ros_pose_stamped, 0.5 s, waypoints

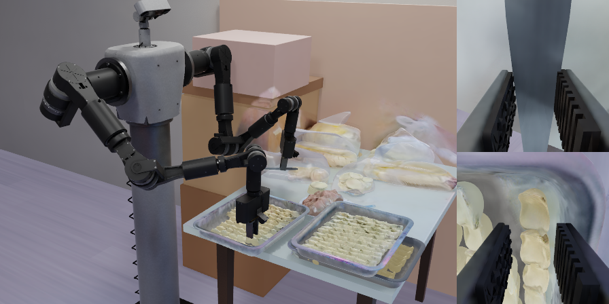R 562 -139 81, 0 -1 -100, -6 -100 1, 23. L 407 371 116, -11 -7 -99, 54 -84 0, 21. Camera 1325 -1425 912, -52 78 -34, 83 56 0
right_pose: {position: {x: 0.5620, y: -0.1390, z: 0.0814}, orientation: {x: 1.000, y: -0.028, z: -0.002, w: 0.004}}
right_gripper: {position: 0.0228}
left_pose: {position: {x: 0.4068, y: 0.3709, z: 0.1164}, orientation: {x: 0.957, y: 0.284, z: -0.063, w: 0.017}}
left_gripper: {position: 0.0208}

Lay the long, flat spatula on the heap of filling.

right_gripper: {position: 0.0234}
left_pose: {position: {x: 0.4866, y: 0.3285, z: 0.1233}, orientation: {x: 0.983, y: 0.182, z: -0.033, w: 0.022}}
left_gripper: {position: 0.0149}
